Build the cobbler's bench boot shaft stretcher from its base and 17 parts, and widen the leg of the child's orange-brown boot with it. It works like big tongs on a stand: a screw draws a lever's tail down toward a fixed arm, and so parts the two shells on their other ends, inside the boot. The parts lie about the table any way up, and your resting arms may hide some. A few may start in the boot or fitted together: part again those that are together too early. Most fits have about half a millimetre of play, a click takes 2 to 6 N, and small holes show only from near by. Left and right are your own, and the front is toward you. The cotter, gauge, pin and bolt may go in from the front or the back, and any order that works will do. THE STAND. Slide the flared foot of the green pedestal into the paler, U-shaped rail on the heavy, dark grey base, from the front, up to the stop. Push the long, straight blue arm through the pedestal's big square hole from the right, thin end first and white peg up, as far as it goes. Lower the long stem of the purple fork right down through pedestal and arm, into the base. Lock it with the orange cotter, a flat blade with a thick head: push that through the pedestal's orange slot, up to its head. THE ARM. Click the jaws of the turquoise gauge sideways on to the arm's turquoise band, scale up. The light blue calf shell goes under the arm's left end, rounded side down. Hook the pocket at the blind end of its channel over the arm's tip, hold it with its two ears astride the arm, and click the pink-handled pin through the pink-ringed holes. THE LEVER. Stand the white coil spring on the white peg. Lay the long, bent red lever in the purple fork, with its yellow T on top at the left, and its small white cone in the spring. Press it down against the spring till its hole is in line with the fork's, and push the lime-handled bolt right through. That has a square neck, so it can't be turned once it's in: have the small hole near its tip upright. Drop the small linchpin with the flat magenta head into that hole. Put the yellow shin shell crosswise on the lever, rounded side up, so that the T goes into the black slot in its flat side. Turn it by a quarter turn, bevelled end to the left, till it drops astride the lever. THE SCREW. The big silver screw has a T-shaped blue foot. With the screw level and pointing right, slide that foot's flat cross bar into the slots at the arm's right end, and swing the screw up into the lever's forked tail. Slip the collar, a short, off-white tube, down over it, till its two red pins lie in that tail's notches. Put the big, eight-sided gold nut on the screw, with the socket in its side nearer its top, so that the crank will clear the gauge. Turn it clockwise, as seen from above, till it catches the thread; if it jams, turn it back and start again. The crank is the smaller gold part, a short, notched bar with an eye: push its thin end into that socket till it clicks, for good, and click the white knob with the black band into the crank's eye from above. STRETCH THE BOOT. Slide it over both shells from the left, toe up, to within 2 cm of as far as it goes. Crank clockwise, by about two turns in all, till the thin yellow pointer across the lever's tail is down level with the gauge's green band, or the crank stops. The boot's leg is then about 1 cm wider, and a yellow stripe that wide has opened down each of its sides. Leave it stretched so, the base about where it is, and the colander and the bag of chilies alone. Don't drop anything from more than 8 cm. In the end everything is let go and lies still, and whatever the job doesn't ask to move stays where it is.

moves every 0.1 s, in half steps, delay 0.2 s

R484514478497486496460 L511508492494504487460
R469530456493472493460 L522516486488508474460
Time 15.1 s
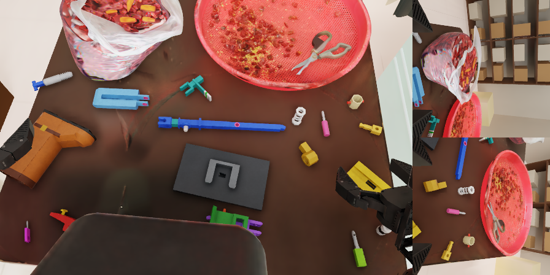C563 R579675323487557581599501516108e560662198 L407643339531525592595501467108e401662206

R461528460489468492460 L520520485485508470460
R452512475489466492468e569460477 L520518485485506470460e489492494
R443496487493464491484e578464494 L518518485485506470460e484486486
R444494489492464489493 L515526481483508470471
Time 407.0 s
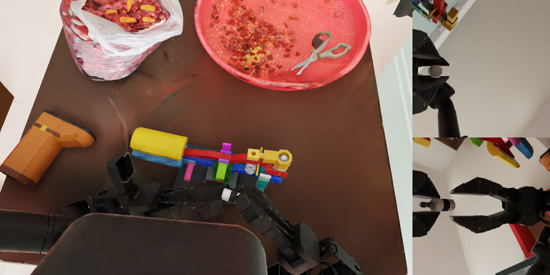C563 R513653299430454554478442421019e608630247 L507657298594465501479442422038e380643279

L506494499
L502496498
hold
hold
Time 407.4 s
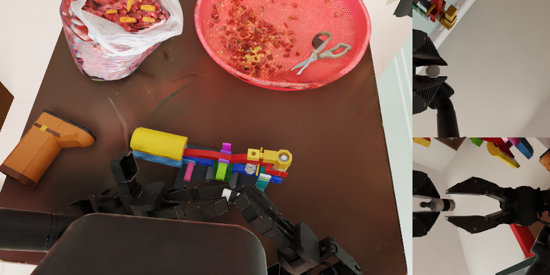C563 R513653299430454554478442421020e608630247 L508656298594465500478442422038e381644279

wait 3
L500500500500498500471
L500500500500498500471
L500500500500500500479
L500500498500500500490
L500500498500500500490
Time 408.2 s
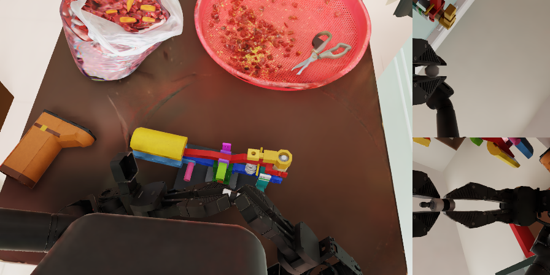C563 R513653299430454554478442421020e608630247 L508656298594465501479442421020e381644279

L500500500500500500490
R500500500500500500514
R500500500500500500512
R524512486498500500509 L503498506504500510490
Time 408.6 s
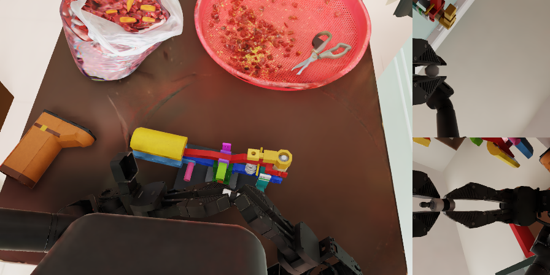C563 R513653299430454554478442421020e608630246 L508656298594465501479442421020e380643279

R546526472496500503500 L508496511505500519490
R555534465494500503500 L509488517507498521490
R531520477e509496470 L506488509506500511490
R538512494485498506500e517478467 L506488511507500517490
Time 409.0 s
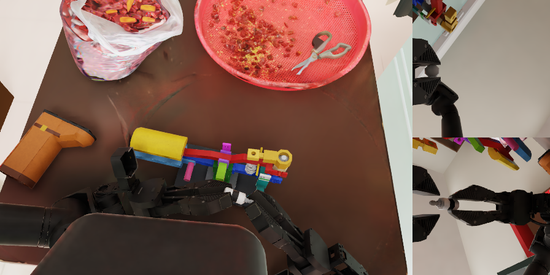C563 R519656295430453555479441422030e609629244 L509656299597474500484442420020e378640280

R559510501472496517500 L511492519509498529490
R566506506468496517500 L512480522511500531490
R560500511470496517500 L513478520511500533490
R559496515470496517500 L514476524513498532490
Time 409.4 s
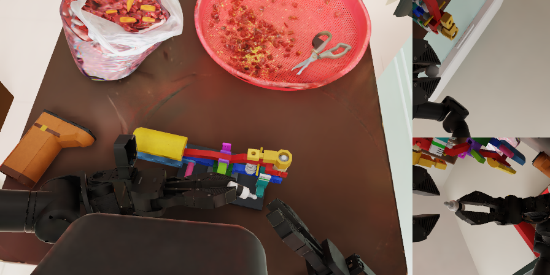C563 R529660294432457560485428432030e613624237 L511655302600491500495444417020e374632282

R557496515470496517500 L514474522513500530490e489458510
R559496515470496515500 L514476522513500530490e496462515
R561498515470496515500 L514476524513498532490
R563496514470496515500 L514476522513500532490
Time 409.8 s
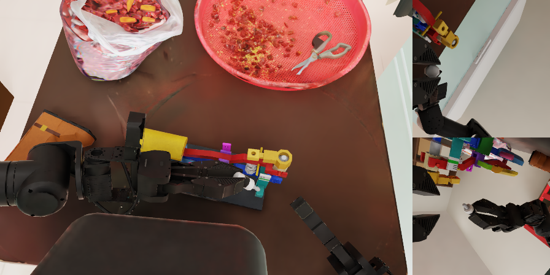C563 R541661297435465568497413452030e616612232 L514653305599516500508450414020e371621285

R563498516470496513500 L515474520513502530490
R566500518469498511500 L516476522513500532490
R568500518467500511500 L518476522513500532490
R570500517467500509500 L518476522513502532490
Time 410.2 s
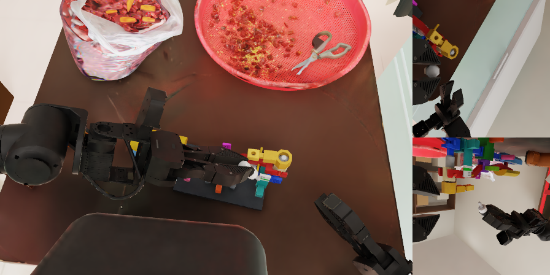C563 R554662299437475573509404475030e618602225 L516651310591540503521460411020e374612291

R570500517469500509500 L514478526513500532490e552456547
R572500517469502509500 L515476528515500532490e557454544
R572502517467502507500 L518476527513500530490
R572502519466504505500e498472502 L517476528513498530490
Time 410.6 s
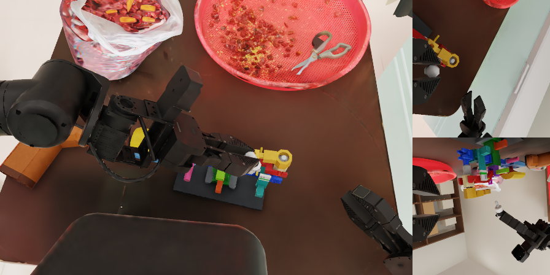C563 R568663302438489578518402500030e618595221 L519648313578562507529473408020e383602301

R574500519468504505500e499476508 L515480528513498532490
R542504508480502503500 L511486519507500519490
R546504509480504503500 L509488519507500519490
R558506511471506507500 L507492521509498529490
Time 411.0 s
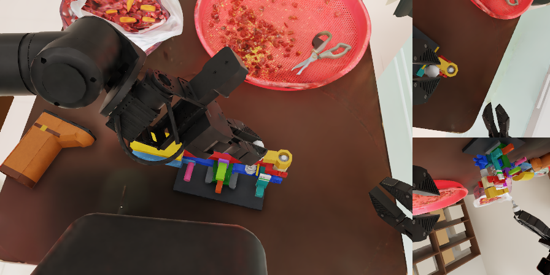C563 R581664306440505580523405523030e618590220 L522645317563577512534487407020e397590308

R548502511482506503500 L513486516509500519490
R546502509480506503500 L507510519506498513490e540486508
R559506513470508505500 L502536516505498519490e548496511
R548502511482506501500 L507528505502500514490
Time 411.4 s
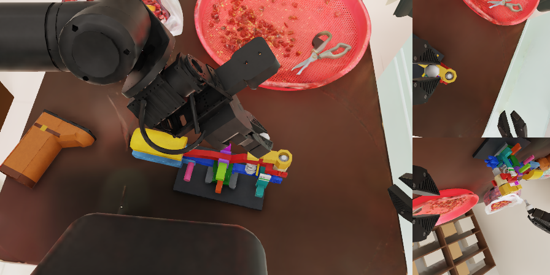C563 R591665308443516580527411537030e618589220 L523644320551584517535497406020e407581310

R544504507484506502500 L505508503
R544506509479508505500 L501498506
R546504509480508503500
R525504502488504502500
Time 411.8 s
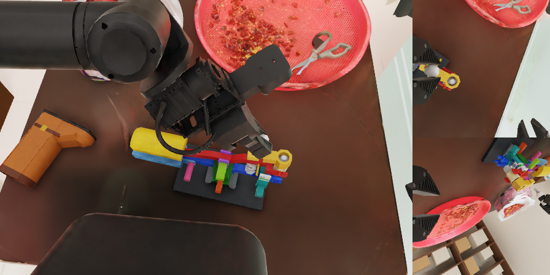C563 R601665310446528580532419550030e618589221 L524649322545588518535501406020e413581311

R521504503492504501500
R523504504490504502500
R523504504490504502500
R517504503490502502500
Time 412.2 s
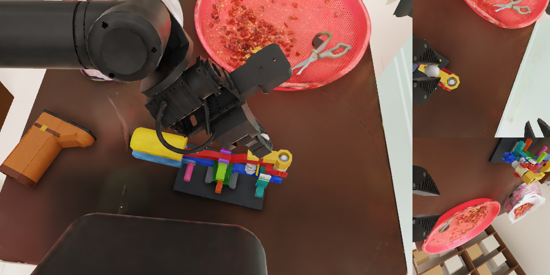C563 R607666311449534579536425556030e618588222 L524648322545588518535501407020e413581311

R512504502492502501500
R511502502494502501500
R510504500494502501500
R512502502496502501500
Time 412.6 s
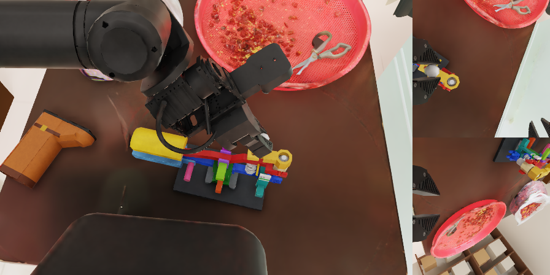C563 R611666312450539578538429560030e618588223 L524648322545588518536501407020e413581311

R512502502494502501500
R506502501
hold
hold
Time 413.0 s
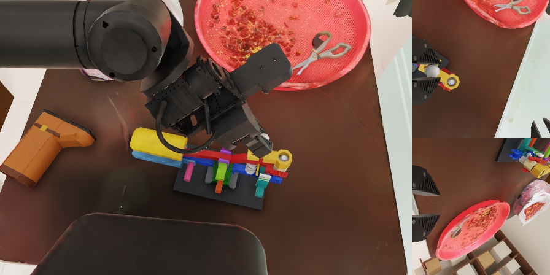C563 R613666313451541577539432562030e618588224 L524648322545588518536501407020e413581311

hold
L494506501499500496490
L490510504499500494490
L490512502497500492490
L494510499497500492490
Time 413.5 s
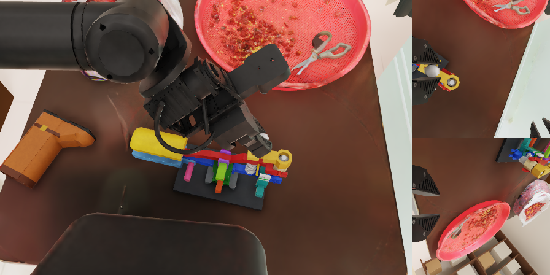C563 R613666313451542577539432562030e618588224 L523649322546587518535501407020e412582311

L492510501497500492490
L492510501497500492490
L494508501497500494490
L498504498
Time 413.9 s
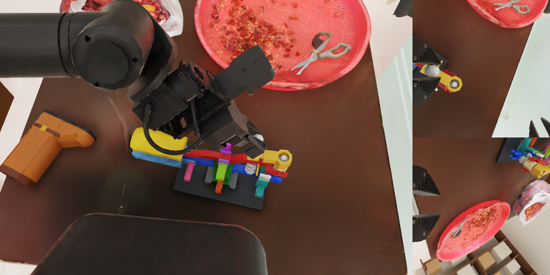C563 R613666313451542577539432562030e618588224 L521651323550585517535497406020e407586311

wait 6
L500502500
hold
L500506500
L500508500
L500510498
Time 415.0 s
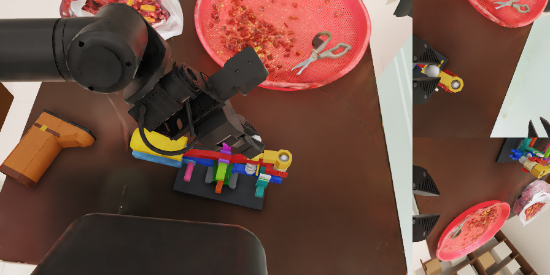C563 R613666313451542577539432562030e618588224 L521652323552584516535496406020e405588311

L498512498
L498512498498500500490
L498512498
L498514500
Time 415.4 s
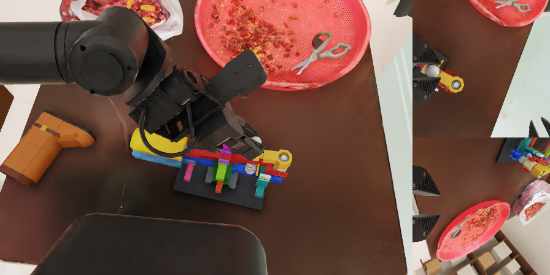C563 R613666313451542577539432562030e618588224 L521654323552584515535496406020e405589311

L498516500
L500516498
L498514498
L497514496
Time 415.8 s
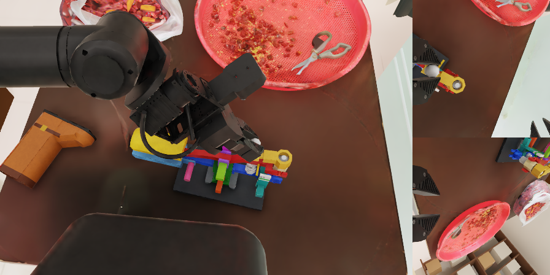C563 R613666313451542577539432562030e618588224 L521655323552584515535495406020e405590311

L500512498
L498514498
L497516496
L499514496
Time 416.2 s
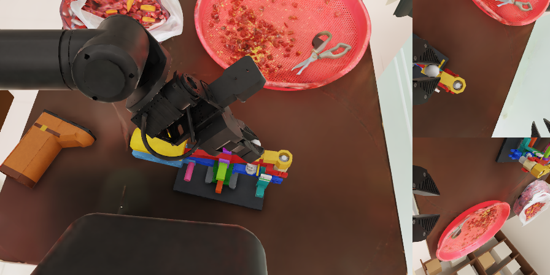C563 R613666313451542577539432562030e618588224 L521657323553584515535495407020e405591311

L497516496
L495518497
L495518495499500504490
L495520495
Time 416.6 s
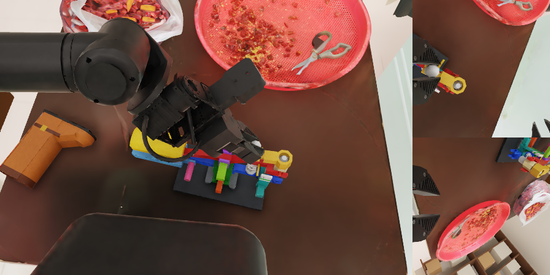C563 R613666313451542577539432562030e618588224 L522658323553583516535495407020e405592311

L495524495
L500500500500500500490
L500500500
hold
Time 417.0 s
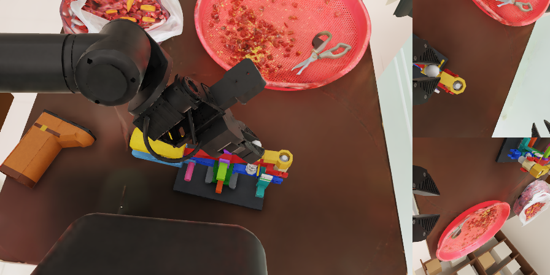C563 R613666313451542577539432562030e618588224 L522658323553583516536495407020e405592311

L498504500
L498504500
R500500500500500500520 L498504500500500500540
R500500500500500500520 L498504500500500500540
R478494503501492506515 L479482493500502502540
R457488509500482510506 L460458490501502504540
